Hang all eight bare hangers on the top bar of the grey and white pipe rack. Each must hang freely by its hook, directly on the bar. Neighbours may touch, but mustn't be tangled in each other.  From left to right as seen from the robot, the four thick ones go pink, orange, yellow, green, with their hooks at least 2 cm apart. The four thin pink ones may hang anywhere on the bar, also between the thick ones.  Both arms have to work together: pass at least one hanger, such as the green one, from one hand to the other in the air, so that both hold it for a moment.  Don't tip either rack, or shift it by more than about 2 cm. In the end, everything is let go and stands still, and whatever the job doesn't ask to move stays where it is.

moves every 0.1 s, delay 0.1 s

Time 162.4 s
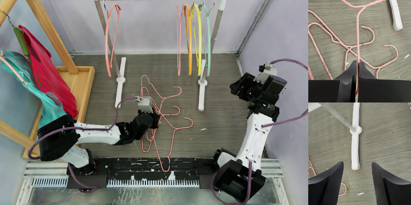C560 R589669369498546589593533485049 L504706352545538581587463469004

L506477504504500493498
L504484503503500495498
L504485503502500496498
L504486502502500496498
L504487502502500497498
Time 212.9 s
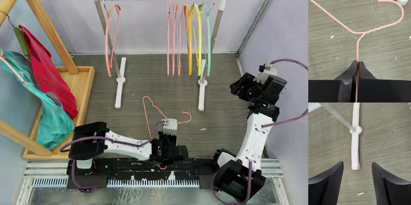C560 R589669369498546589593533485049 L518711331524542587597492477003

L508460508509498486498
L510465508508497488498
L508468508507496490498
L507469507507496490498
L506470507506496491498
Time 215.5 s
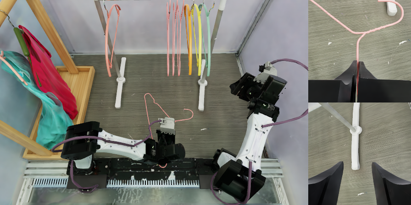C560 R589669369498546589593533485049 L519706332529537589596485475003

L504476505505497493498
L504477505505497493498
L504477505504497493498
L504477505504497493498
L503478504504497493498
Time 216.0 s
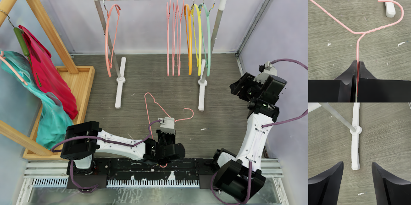C560 R589669369498546589593533485049 L519705332529536589596485475003

L503478504504497493498
L502471505504497493498
L500465506504497493498
L496452508506498489498
L492441510508499486498
L490435510511500480498
L490436510513500476498
L491440512514500473498
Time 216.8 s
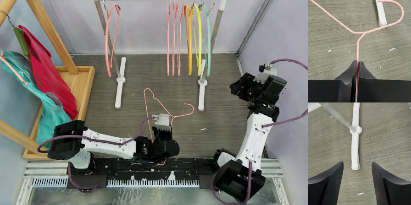C560 R589669369498546589593533485049 L516694332535529589593477472003

L493440513514500471498
L494437515513500468498
L493432516513501466498
L493430518513502465498
L493430518513504465498
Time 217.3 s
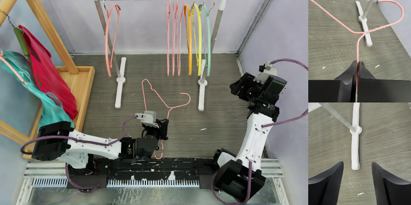C560 R589669369498546589593533485049 L512681337541507591584458466003

L494430520513505465498
L494430521513507465498
L493429525513508465498
L492428526513509465498
L490424529512511465498
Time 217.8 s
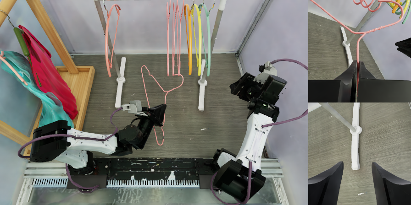C560 R589669369498546589593533485049 L508666347540485590568438460003

L489421529511513465498
L489415530510515466498
L495425516509514472498
L497421514509516473498
L501426518507518475498
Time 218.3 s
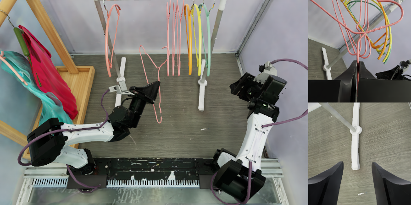C560 R589669369498546589593533485049 L501649363536467587545424453003

L503422530506520475498
L507422540505521475498
L518432542504523477498
L524452532502522484498
L521466522502519489498
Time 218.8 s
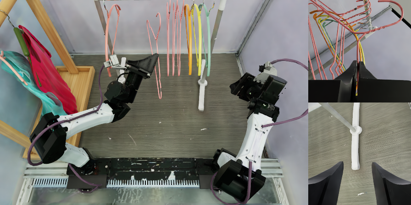C560 R589669369498546589593533485049 L501627380537455581517418446003

L514471510503515492498
L508469504505511492498
L505467503505508493498
L503469503506506494498
L501470503506505495498
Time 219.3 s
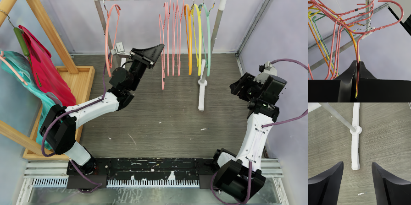C560 R589669369498546589593533485049 L506624387544456578507415448003

L500471503506504495498
L500474501506504495498
L500474500506504495498
L500473500506503495498
L499473500506503495498
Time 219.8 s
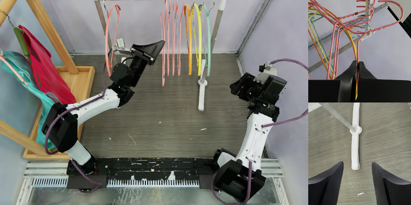C560 R589669369498546589593533485049 L506623390545456578506415448003

L498472499507503495498
L498473497507503495498
L498474496507503495498
L499475495507503495498
L499475495507502495498
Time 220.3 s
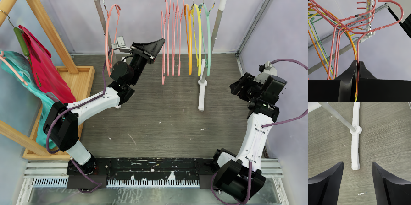C560 R589669369498546589593533485049 L506622391545456578505415448003

L498475495507502495498
L498474495507502495498
L498473494507502495498
L498473494507502495498
L498473494507502495498
L498473494507502495498
L498473494507502495498
L498476494506502496498
L498483495505502497498
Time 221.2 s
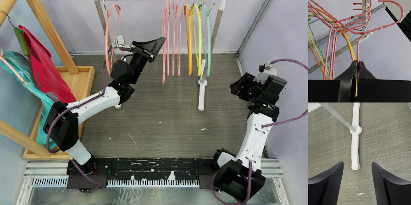C560 R589669369498546589593533485049 L507620391545454577504415447003

L498491497503501498498
L498495498
L498495499
L498495499
L497495499
L497495499
L498495499
L498495499
L498495499
L498495499
L498495499
L498496499
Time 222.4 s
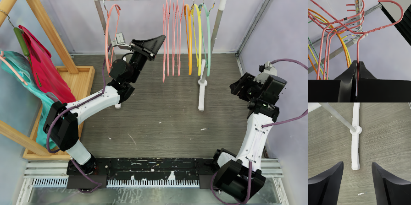C560 R589669369498546589593533485049 L507617390545451575502417445003

L498497499
hold
hold
hold
hold
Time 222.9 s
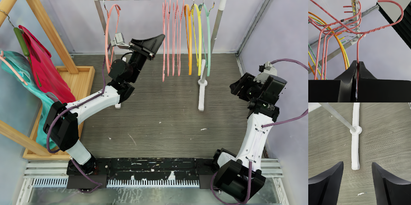C560 R589669369498546589593533485049 L506616390545450574501418443003

hold
L500501509
L500501517
L500502524
L500503526
L502506524500501501498
L503507522
L503511520
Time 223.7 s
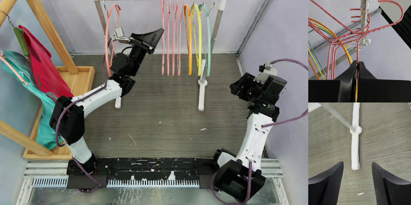C560 R589669369498546589593533485049 L505617400544450574501418443003

L502514519
L501515513
L501514509
L501511504
L500509501
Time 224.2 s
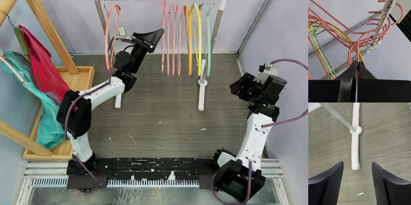C560 R589669369498546589593533485049 L506623407545451574502417444003

L500510500
L499513501
L500516501
L500520502
L501524502497500502498
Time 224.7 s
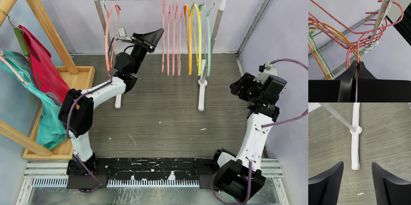C560 R589669369498546589593533485049 L506623407544447572500419441003

L501522502497500502498
L501520502497500502498
L501516502497500502498
L500515502497500502498
L501515502497500502498
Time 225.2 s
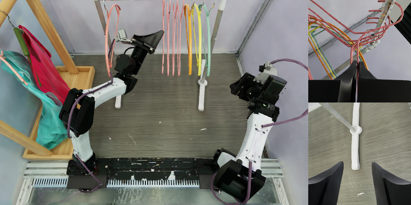C560 R589669369498546589593533485049 L506625407545447572500419441003

L501515502497500502498
L501515502497500502498
L501515502497500502498
L501515502497500502498
L501515502497500502498
L501515502497500502498
L501514502497500502498
L501510502
L500505501
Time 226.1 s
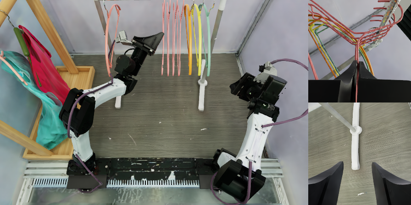C560 R589669369498546589593533485049 L506628407546449573501418442003

L500502500
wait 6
L500501500500499500530
L500501500500499500530
L500500500500499500526
hold
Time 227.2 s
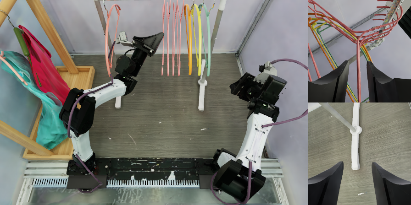C560 R589669369498546589593533485049 L506629407546450573501418443030

hold
hold
hold
L497501496500499501518
L494503493500498502518
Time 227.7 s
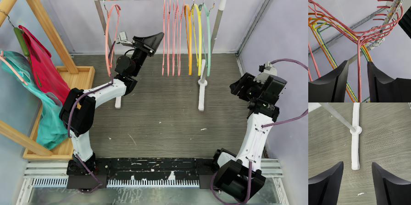C560 R589669369498546589593533485049 L506629407546450573501418443034

L496504492501495506513
L498497489503492510500
L500485488506489514500
L503482487506486518500
L504486485505485521500
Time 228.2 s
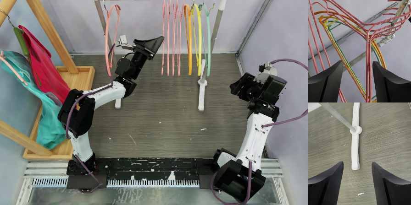C560 R589669369498546589593533485049 L506634406546455576512418444050

L503492486504483524500
L494497484502482525500
L485500481501481526500
L474504475500483524500
L466507471499484522500
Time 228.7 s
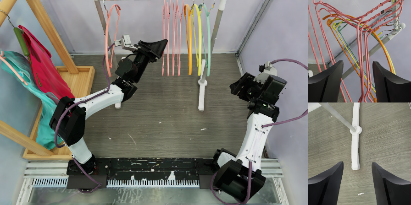C560 R589669369498546589593533485049 L506632400544463582541427445050

L465510471498486519500
L465511471497488516500
L466513471496489515500
L465516470496490514500
L467519469495490515500
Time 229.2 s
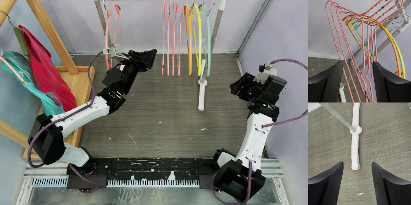C560 R589669369498546589593533485049 L494634388538472588560435453050

L469521467494490515500
L472523468493490515500
L479529470491489518500
L485532475490489519500
L491533481489489519500
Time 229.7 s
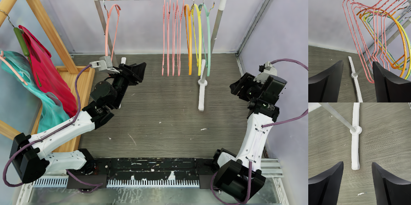C560 R589669369498546589593533485049 L484638376533479592571441461050

L488532486489490518500
L483527489490491517500
L481519491492493514500
L484511492494495511500
L487507493495496509500
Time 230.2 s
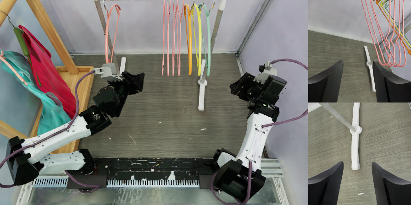C560 R589669369498546589593533485049 L481647370527495596583450474050

L489505494496497508500
L489501493496498507500
L489497494497499505500
L490494494498499504500
L491491495499499503500
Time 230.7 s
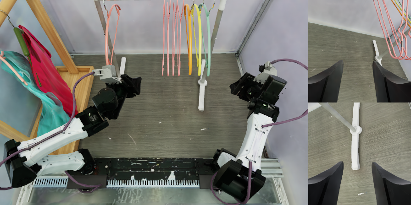C560 R589669369498546589593533485049 L478651368526503597587456478050

L492490496
L493489497500499502500
L494488498
L495487498
L496487499
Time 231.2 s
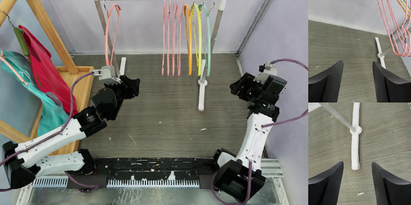C560 R589669369498546589593533485049 L477652367525505597588458479050

L496487499
L496486499
L496486499
L497486498
L497486499
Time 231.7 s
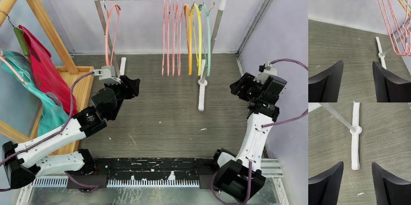C560 R589669369498546589593533485049 L477652367525506597588458479050

L497486499
L496486499
L497486499
L497486499
L496486499
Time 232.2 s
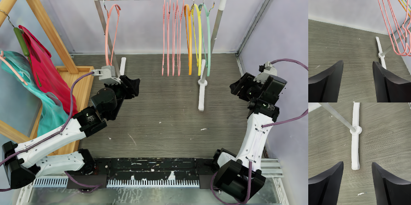C560 R589669369498546589593533485049 L477652367525506597588458479050

L496486499
L496486499
L497486499
L497486499
L497486498
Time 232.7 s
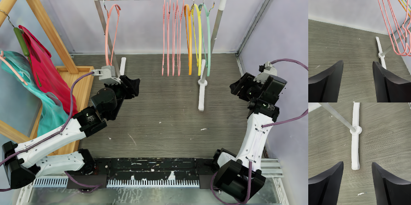C560 R589669369498546589593533485049 L477652367525506597588458479050

L496486499
L496486499
L496486499
L497486499
L497486499
L496486499
L497486499
L497487499
L497486499
L496486499
L496486499
L497487499
L497487498
L497486498
L496486499
L496487499
L496487499
done
